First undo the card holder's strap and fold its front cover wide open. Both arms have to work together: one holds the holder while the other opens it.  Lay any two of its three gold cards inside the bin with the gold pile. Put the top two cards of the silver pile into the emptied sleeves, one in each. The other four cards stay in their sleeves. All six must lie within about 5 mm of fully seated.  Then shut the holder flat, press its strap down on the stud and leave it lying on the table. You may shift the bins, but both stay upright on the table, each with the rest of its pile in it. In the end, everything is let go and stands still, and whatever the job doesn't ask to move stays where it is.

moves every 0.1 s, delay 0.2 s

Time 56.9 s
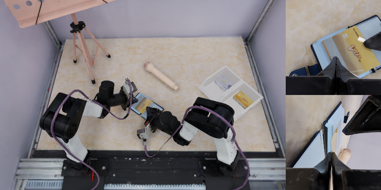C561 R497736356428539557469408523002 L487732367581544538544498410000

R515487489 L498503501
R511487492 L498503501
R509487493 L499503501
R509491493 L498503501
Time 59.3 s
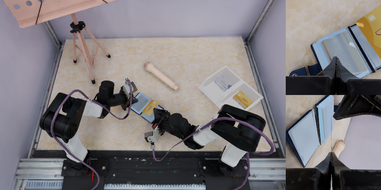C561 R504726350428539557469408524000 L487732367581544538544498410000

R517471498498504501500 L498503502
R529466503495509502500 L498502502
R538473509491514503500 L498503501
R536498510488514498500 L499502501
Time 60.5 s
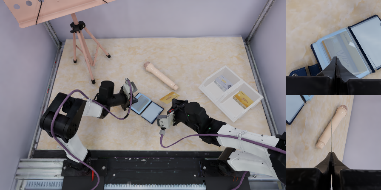C561 R529709357445545571489412547000 L487732367581544538544498410000

R532492512488514501500 L498502502
R535490511487515503500 L498503502
R536491509486515503500 L498503502
R532492507488513503500 L498503502
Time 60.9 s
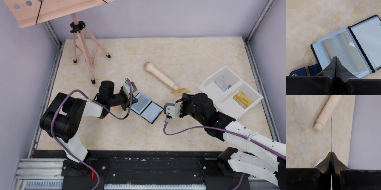C561 R540706361456550575499417556000 L487732367581544538544498410000

R534492506488514504500 L498503502
R535494503487514504500 L498503502
R530495503489512504500 L499503501
R534493503489513505500 L498502502
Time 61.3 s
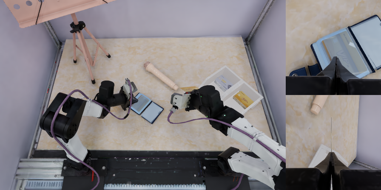C561 R552703363467557575511423563000 L487732367581544538544498410000

R535495500488513505500 L498503502
R531496500489511505500 L498502502
R534495499489513505500 L498503502
R534499496488513506500 L498503502
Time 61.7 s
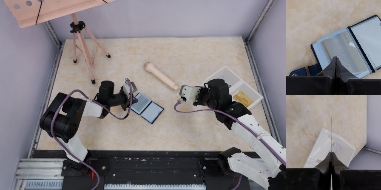C561 R565702364478563575525430567000 L487732367581544538544498410000

R530500496489511505500 L498502502
R534502496488513505500 L499503501
R534504494488512506500 L499503501
R530503495489511506500 L498503502
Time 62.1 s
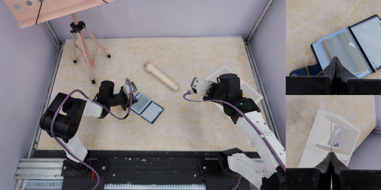C561 R576701363487569571537436568000 L487732367581544538544498410000

R535502494489513506500 L498502502
R534502493488512506500 L498502502
R529501495490511506500 L498503502
R533502494489512506500 L498502502
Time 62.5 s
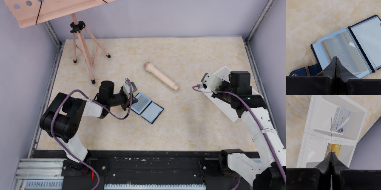C561 R587703361495575566549445567000 L487732367581544538544498410000

R529503494490511506500 L498502502
R529502494490510506500 L499503501
R521501496493507505500 L498503502
R515501497494505505500 L498503502
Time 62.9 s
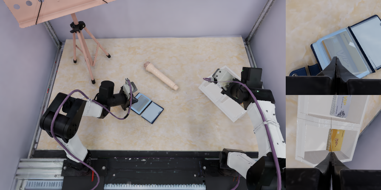C561 R599704359502581559561453563000 L487732367581544538544498410000

R512500498495504505500 L498503502
R514499499495505504500 L499502501
R514499499496504504500 L499503501
R511499499496503504500 L498503502
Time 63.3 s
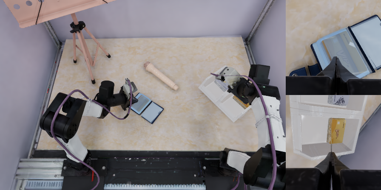C561 R604704357505584554567457561000 L487732367581544538544498410000

R510499499497503504500 L498503502
R509499500497502504500 L498502502
R509499500497502504500 L498503502
R509499501497502504500 L498503502
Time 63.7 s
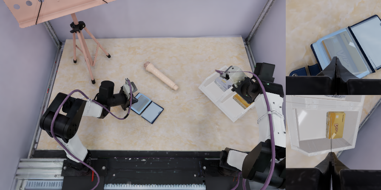C561 R608705357506586551570460559000 L487732367581544538544498410000

R506499501498501503500 L498503502
R503499502499500503500 L498503501
R501498502499499503500 L498503502
R500498502499499503500 L498503502
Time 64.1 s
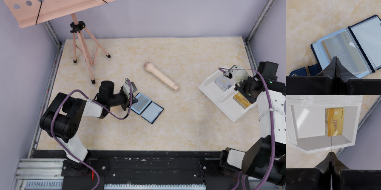C561 R610705356507587550572461558000 L487732367581544538544498410000

R500498502 L498503501
R501498502 L499503501
R501499502 L499503501
L498502502
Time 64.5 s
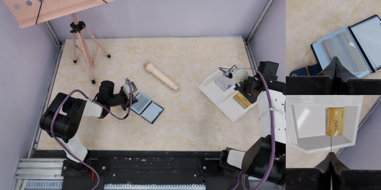C561 R610705357506587549572462558000 L487732367581544538544498410000

L498502502
L498503502
L498503502
L498503502
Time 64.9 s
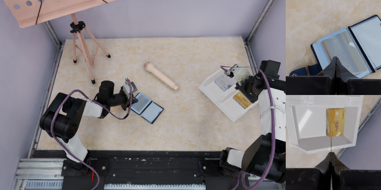C561 R610705357504587549573464558000 L487732367581544538544498410000

L498503502
R499503502494504495500 L499503501
R497506504489508491500 L498502502
R496509505484512487500 L498502502
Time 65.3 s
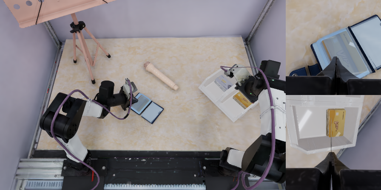C561 R610705357504587549573464559000 L487732367581544538544498410000

R495510503481515485500 L498502502
R500512498481518483500 L498503501
R503512495482519482500 L498503502
R504523492487516486500 L498503502
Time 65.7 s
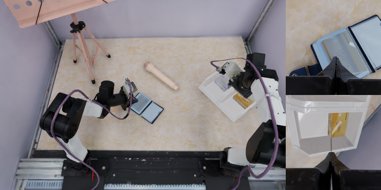C561 R607708361515593533572467561000 L487732367581544538544498410000

R505531491493512490500 L498503502
R506528491497509493500 L499503501
R504530494500506494500 L498503502
R503527499501504495500 L499503501
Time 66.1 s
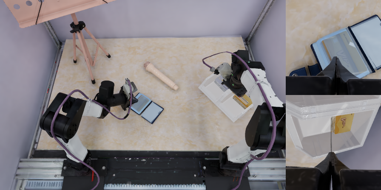C561 R607716359526595519575468557000 L487732367581544538544498410000

R502527501502503495500 L498503502
R502524501502503495500 L498503502
R501520502502502495500 L498503502
R501517502502502496500 L498503502
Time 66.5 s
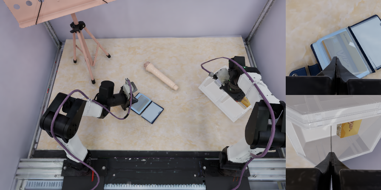C561 R607723359527595518576468556000 L487732367581544538544498410000

R501515501502502496500 L499502501
R501514499501502496500 L498503502
R501514498500502496500 L498503502
R501514498500502496500 L498503502
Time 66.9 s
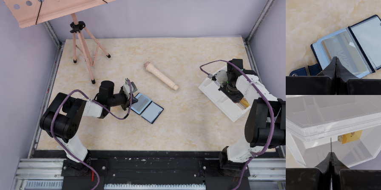C561 R607727360527594520576466556000 L487732367581544538544498410000

R501513497500502496500 L499503501
R500510496500502496500 L499503501
R500507496500502496500 L498503502
R500505496500502496522 L498503502
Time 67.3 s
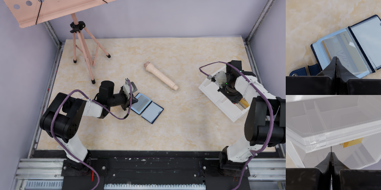C561 R607729360527594520576466556000 L487732367581544538544498410000

R501505496500502496522 L498503502
R501505495500502496519 L498503502
R501505495500502497500 L498503502
R501502498 L498503502
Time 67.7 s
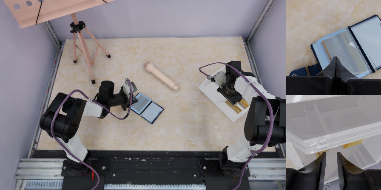C561 R607730360528594520576465555022 L487732367581544538544498410000

L498502502
L498503502
L498503502
L499503501
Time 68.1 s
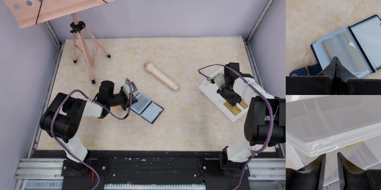C561 R607731359531593520576464554022 L487732367581544538544498410000

L498503502
L498503502
L498503502
L499503501
L499503501
L498503502
L498503502
L498503502
L498502502
L498502502
L498503502
R495492498 L499503501
R491484495 L499502501
R491470498499500500510 L498502502
R493456502500501500510 L498503502
R496452515503501502518 L498503502
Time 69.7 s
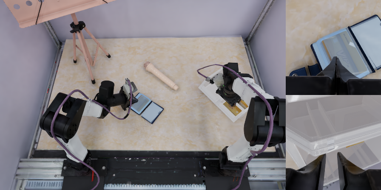C561 R605729358530593519575465556025 L487732367581544538544498410000

R496456520505499504512 L499503501
R493473526507497508514 L498503502
R488488532508495511506 L498503502
R489500529507494511500 L498502502
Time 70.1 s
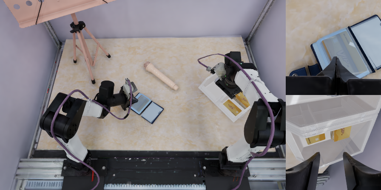C561 R604714367528592527576461553044 L487732367581544538544498410000

R488505536509493512506 L498503502
R487503544513492513506 L498503502
R490499544514493512505 L498503502
R494503543513494512500 L499503501
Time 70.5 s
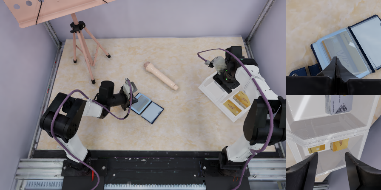C561 R599716374517593533576466555053 L487732367581544538544498410000

R498508538510495511500 L499503501
R500510533508496510500 L498502502
R502512526506497508500 L498503502
R503509520505498507500 L498503502
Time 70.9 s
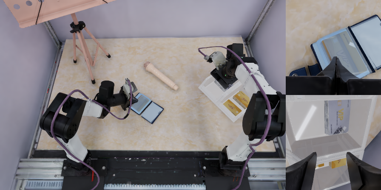C561 R597719383506592540577470556054 L487732367581544538544498410000

R504507516504498506500 L498502502
R505507513503499505500 L498502502
R505507512502499504500 L498503502
R505507512502499504500 L499502501
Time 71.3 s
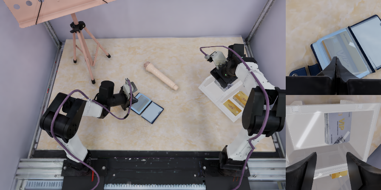C561 R597723386501592540578474556054 L487732367581544538544498410000

R505506511502499504500 L498503502
R506505511503499504500 L498503502
R506502511503499503500 L498502502
R505499511504499502500 L499503501
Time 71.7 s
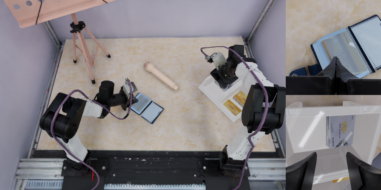C561 R598727386499592538579477557054 L487732367581544538544498410000

R504498510504499502500 L499503501
R504497510504499501500 L498503502
R504497509503499501500 L498503502
R504497508503499501500 L498502502
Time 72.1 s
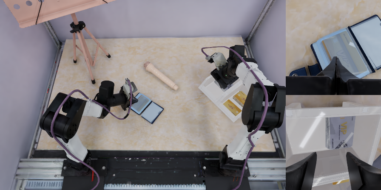C561 R598727386498592539579477557054 L487732367581544538544498410000

R504498508503500501500 L498503502
R502499506 L498503502
R501499503 L498502502
L498503502
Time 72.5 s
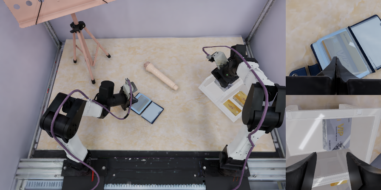C561 R599726388498591541579477556054 L487732367581544538544498410000

L498503502
L498502502
L498503502
R500506502499499501500 L498503502
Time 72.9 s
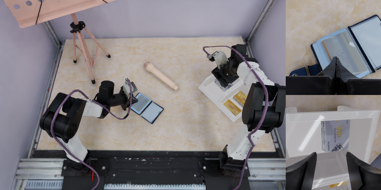C561 R599726389497591541579477557054 L487732367581544538544498410000

R501513504498499503500 L499502501
R501519505497498504500 L499502501
R501523505496498504500 L499503501
R500516503497498503500 L498503502
R499512504499498503500 L498502502
R499509504499498503500 L498502502
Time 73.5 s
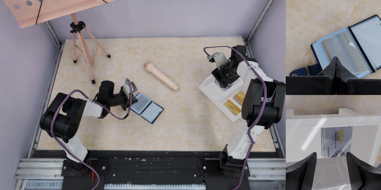C561 R599733390494592538579482558054 L487732367581544538544498410000

R499509504499499503500 L498502502
R499509503 L498503502
R498507500 L498503502
R498503499 L498503502
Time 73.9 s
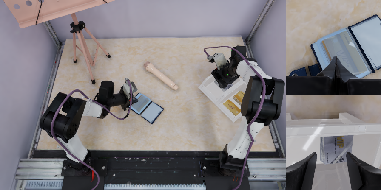C561 R599736392491592537579484559054 L487732367581544538544498410000

R499504499 L498503502
R499507499 L498503502
R499507498 L498503502
R499510497 L498503502
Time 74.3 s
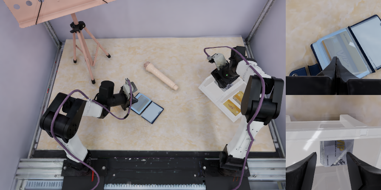C561 R599736392491592537579484559054 L487732367581544538544498410000

R499513496 L498502502
R499512495 L499503501
R498511493 L499503501
R498510492 L498502502
